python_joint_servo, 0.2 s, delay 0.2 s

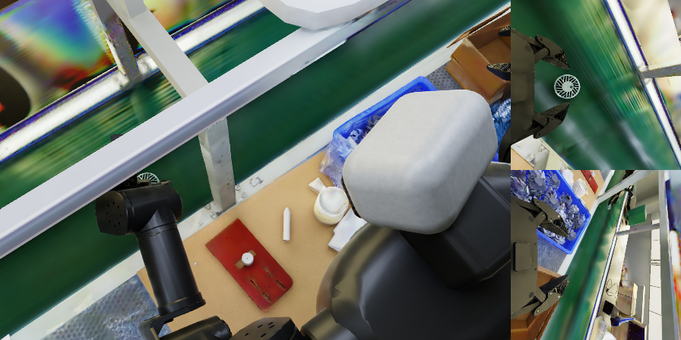R joints 18 -22 -67 -109 4 27 96, 269 -557 230, 73 38 -57, 47 -88 1, 92. L joints -23 16 -16 -89 -23 66 -50, 545 210 18, 41 -28 -87, -58 -82 -1, 82. Camera 40 251 1127, 31 -23 -92, -59 -81 0
right.servo_j([0.313, -0.381, -1.173, -1.910, 0.077, 0.479, 1.681])
right.gripper.move(0.092)
left.servo_j([-0.405, 0.278, -0.273, -1.557, -0.407, 1.159, -0.871])
left.gripper.move(0.082)

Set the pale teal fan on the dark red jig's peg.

left.servo_j([-0.401, 0.278, -0.269, -1.520, -0.365, 1.118, -0.836])
left.gripper.move(0.055)
